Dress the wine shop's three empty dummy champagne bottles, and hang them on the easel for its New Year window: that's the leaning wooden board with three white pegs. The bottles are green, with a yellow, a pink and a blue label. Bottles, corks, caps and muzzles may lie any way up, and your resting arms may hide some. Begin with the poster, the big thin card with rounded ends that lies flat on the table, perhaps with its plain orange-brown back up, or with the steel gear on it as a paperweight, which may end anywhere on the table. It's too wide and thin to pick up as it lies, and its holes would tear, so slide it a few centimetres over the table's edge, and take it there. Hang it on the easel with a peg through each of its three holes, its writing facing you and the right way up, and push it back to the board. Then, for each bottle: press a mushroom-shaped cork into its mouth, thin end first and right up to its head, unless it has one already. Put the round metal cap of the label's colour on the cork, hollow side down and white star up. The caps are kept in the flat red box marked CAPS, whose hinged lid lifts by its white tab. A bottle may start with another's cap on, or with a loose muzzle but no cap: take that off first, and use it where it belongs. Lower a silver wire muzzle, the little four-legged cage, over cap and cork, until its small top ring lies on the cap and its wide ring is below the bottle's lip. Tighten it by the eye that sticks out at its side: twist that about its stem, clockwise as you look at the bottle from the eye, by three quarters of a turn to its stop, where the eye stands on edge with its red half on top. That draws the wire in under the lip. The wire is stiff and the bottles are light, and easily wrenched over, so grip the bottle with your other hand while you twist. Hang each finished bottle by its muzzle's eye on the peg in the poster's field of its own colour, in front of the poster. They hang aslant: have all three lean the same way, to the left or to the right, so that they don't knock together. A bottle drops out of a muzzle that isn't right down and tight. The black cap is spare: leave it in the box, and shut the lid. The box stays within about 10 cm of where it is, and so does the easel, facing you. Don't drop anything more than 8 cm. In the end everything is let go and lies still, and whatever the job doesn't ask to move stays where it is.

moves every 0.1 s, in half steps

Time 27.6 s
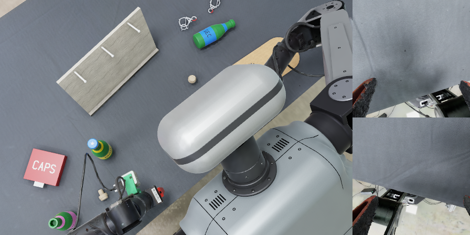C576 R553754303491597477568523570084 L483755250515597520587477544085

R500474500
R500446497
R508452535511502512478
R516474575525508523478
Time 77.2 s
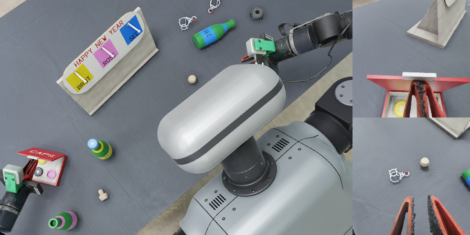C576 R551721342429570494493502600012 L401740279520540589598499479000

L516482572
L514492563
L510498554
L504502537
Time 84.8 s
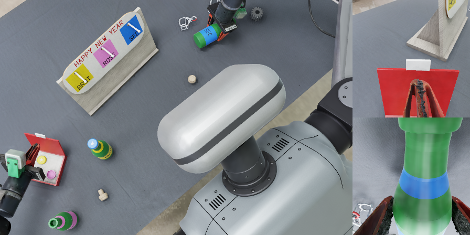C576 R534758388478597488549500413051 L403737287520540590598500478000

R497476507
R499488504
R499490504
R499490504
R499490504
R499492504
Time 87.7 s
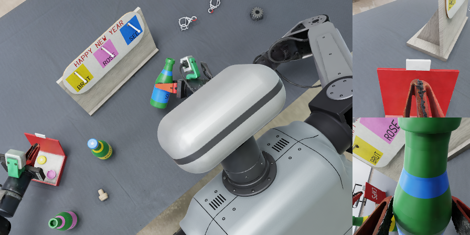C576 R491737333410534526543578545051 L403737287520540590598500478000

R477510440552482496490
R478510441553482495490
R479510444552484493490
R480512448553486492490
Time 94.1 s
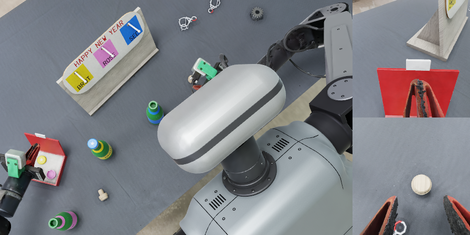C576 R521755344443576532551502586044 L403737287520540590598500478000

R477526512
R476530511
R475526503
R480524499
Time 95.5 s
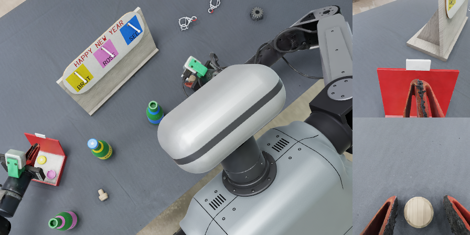C576 R515763348444576533552501586044 L403737287520540590598500478000

R499502494
hold
hold
hold
hold
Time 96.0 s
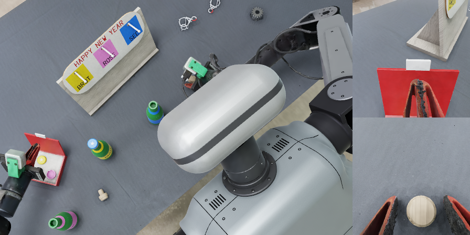C576 R515763348444576532552502586044 L403737287520540590598500478000

R500498500500500500460
R500500500500500500460
R500500500500500500471
R500500500500500500475
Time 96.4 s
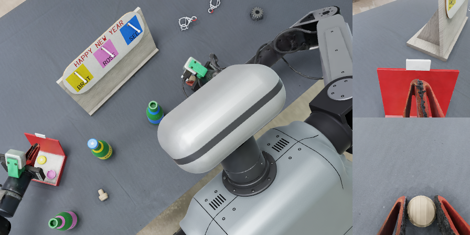C576 R515763348444576532552502586025 L403737287520540590598500478000

R500500500500500500475
R500500500500500500475
R500494500
R500488500
R499478502
R502470504
R499460507
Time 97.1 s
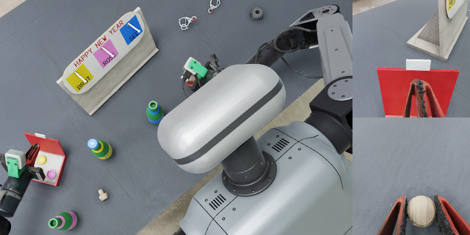C576 R514760346443576531551502586025 L403737287520540590598500478000

R499454507
R500468510
R500484510
R504496508
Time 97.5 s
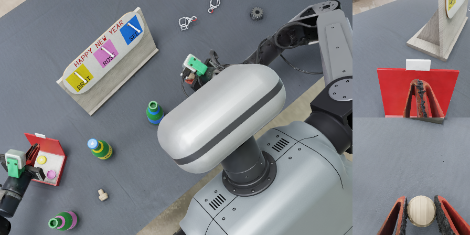C576 R514755346443576531550502586026 L403737287520540590598500478000

R503498505
R503498505
R503498505
R502498504
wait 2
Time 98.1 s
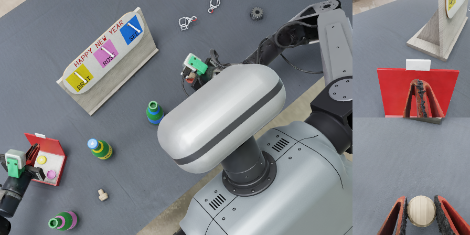C576 R514755347443576532551502586026 L403737287520540590598500478000

hold
R494476485498490499490
R486452470497478497490
R471422456500464500490
R464404450502456501490
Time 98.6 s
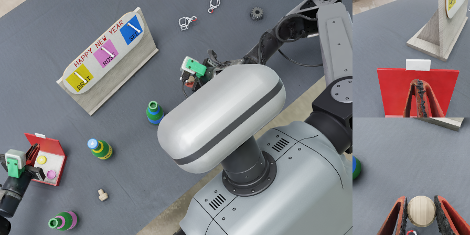C576 R513748341442578522539502592025 L403737287520540590598500478000

R453398441502452504490
R445398437502450507490
R432410429502450507490
R423418427504450508490
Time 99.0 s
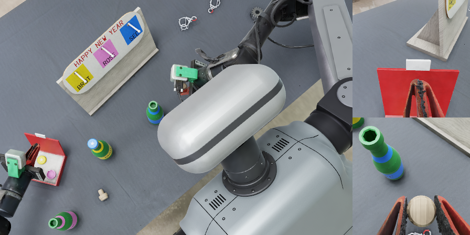C576 R504729327438579500503503600026 L403737287520540590598500478000

R422440431502458510490
R426458442501470508490
R455480463500484503490
R478490480500492503490
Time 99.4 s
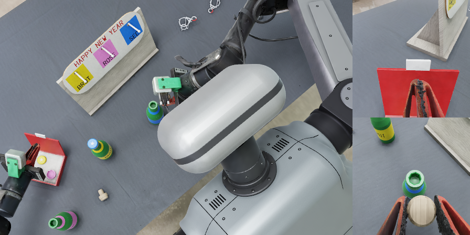C576 R494723318437577489486502599026 L403737287520540590598500478000

R494496492
R497500497
R497500497
R497500497
hold
R478502495
R458506492
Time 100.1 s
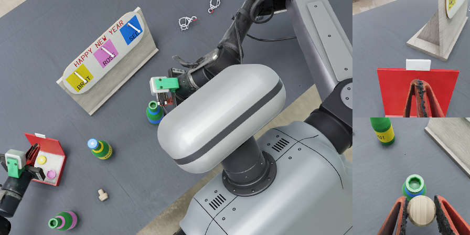C576 R493723318436576489485502599026 L403737287520540590598500478000

R453506488
R459506484
R476510488
R494512492
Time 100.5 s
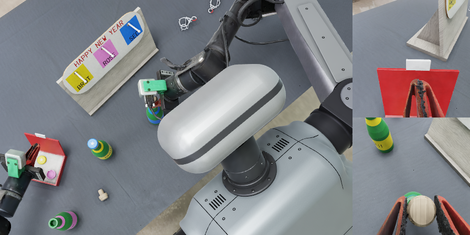C576 R485724317436576489485501599026 L403737287520540590598500478000

R501508496
R500506497
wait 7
R501484498
R501470498
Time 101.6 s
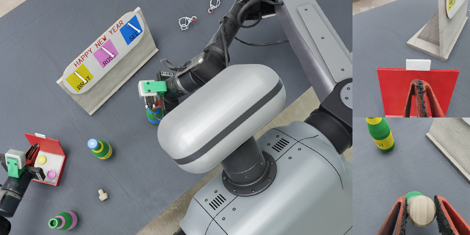C576 R485725316437576489485502599026 L403737287520540590598500478000

R510450503505498504490
R521434506508496506490
R545458511506498502490
R566490520
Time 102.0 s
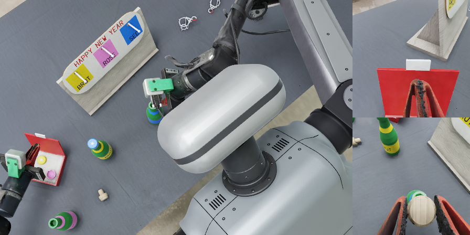C576 R488715315434574488481499598026 L403737287520540590598500478000

R541528516498506496490
R508554506494506495490
R494542501495504496490
R502520494
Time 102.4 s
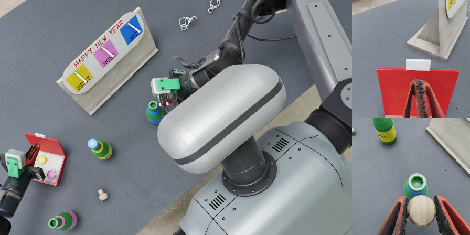C576 R493722317436576489485502599026 L403737287520540590598500478000

R501504496
hold
hold
R478500498
R458502494
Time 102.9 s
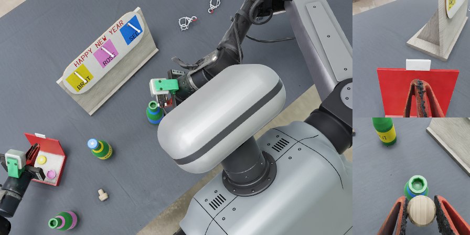C576 R491723317436576489485502599026 L403737287520540590598500478000

R453504488
R457504486
R476508491
R493512497
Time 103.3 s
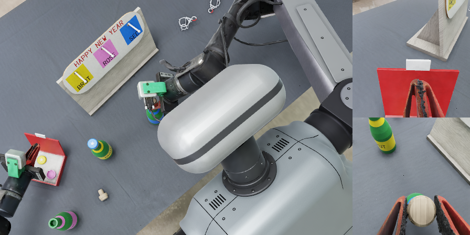C576 R485724315436576489485502599026 L403737287520540590598500478000

R500508500
R503506500
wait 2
R500502503
R500502503
R500506503
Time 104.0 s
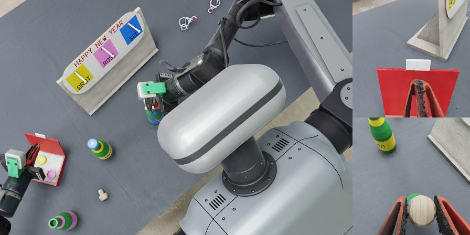C576 R484725315436576488484502599026 L403737287520540590598500478000

R502510501
R500514500
R500514500
R500516500
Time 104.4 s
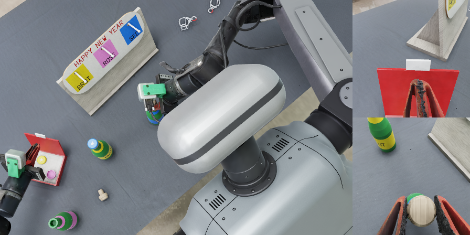C576 R484727315436576488484502599026 L403737287520540590598500478000

R501518498
R503520500
R503520500
R506520502498502496490
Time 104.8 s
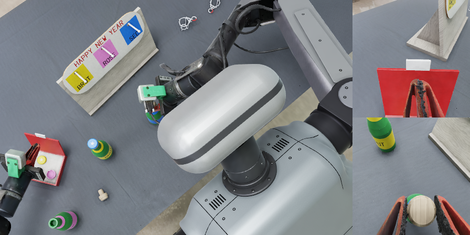C576 R484729315435575488483501599026 L403737287520540590598500478000

R510520503498502493490
R509516505498502493490
R512520504499504492490
R512518504499504492490
R512518504498504493490
R512518504499504492490
R512518504499504492490
R512518504499502492490
R512518504499502492490
R512518504498504493490
R512518504498504493490
R512518504498504493490
R510518503498504493490
R510518503498502493490
R510518503499502494490
R510518503498504493490
R506510502498502496490
R501502498500500500490
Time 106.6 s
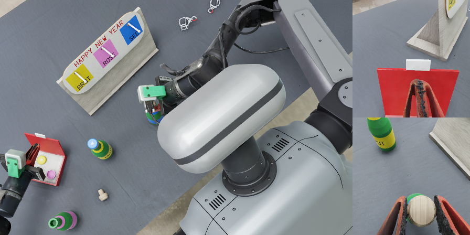C576 R484730315435575488483501599026 L403737287520540590598500478000

R501502498500500500523
R501504498500500500523
R501502498498500499518
hold
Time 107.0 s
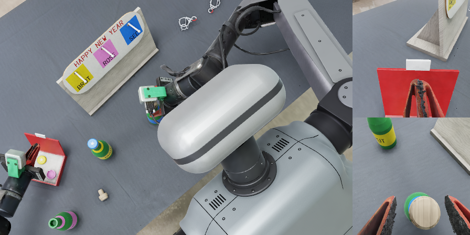C576 R485731315436576487484503599047 L403737287520540590598500478000

R497494503
R496494502
R499496502
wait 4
R504490501 L511484496501494498540
R509482502 L520468491503488497540
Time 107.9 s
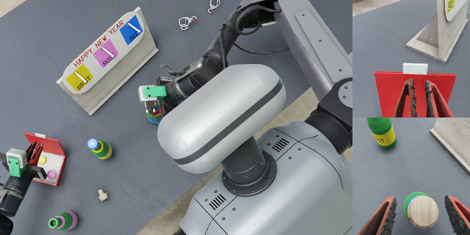C576 R485730315436576487483502599047 L405735287518538590598499480021

R519466505 L533458488499484494529
R528454507 L536458491497480495509
R549456516499494504500 L548456498488482498500
R565464525499488507500 L554460503481484498500
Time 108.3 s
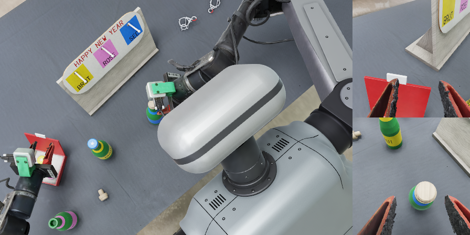C576 R492723315435574483479504598047 L412727287506543590600497494040

R588480541496492505500 L560460505474494500500
R597490548493496505500 L563462508472498500500
R603500558495502503500 L565464506469508503500
R606508563496506502500 L566466505467516506500
